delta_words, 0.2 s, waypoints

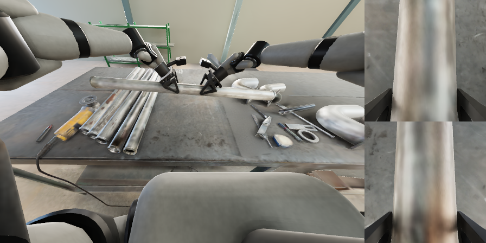R 104 263 484, -68 73 -1, -1 1 100, 56. L -21 255 484, 58 81 2, 3 0 -100, 57. Base. Camera 462, 1 72 70, 100 -2 0

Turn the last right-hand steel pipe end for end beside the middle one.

R right 2 down 9 near 1 tipright 1 close 41 L right 5 up 15 near 2 cw 1 tipright 2 close 41 B500500500
